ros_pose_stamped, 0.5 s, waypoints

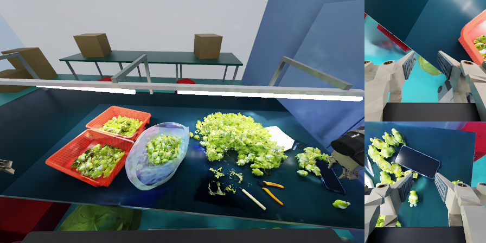R 385 -748 120, 2 -42 -91, -100 -4 0, 42. L 364 783 168, 12 23 -96, 53 -84 -14, 42. Base. Head 0 41. Camera 121 0 679, 75 -1 -66, -1 -100 0
right_pose: {position: {x: 0.3851, y: -0.7484, z: 0.1202}, orientation: {x: 0.705, y: -0.675, z: 0.157, w: 0.150}}
right_gripper: {position: 0.0421}
left_pose: {position: {x: 0.3636, y: 0.7834, z: 0.1681}, orientation: {x: -0.954, y: -0.268, z: -0.091, w: 0.097}}
left_gripper: {position: 0.0424}
base: {forward: 0.0000, left: 0.0000, turn_left: 0.000}
head: {pan: 0.000, tilt: 0.722}

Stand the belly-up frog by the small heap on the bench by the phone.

right_gripper: {position: 0.0427}
left_pose: {position: {x: 0.3634, y: 0.7836, z: 0.1679}, orientation: {x: -0.954, y: -0.267, z: -0.090, w: 0.097}}
left_gripper: {position: 0.0430}
base: {forward: -0.0017, left: 0.0247, turn_left: 0.020}
head: {pan: 0.000, tilt: 0.720}
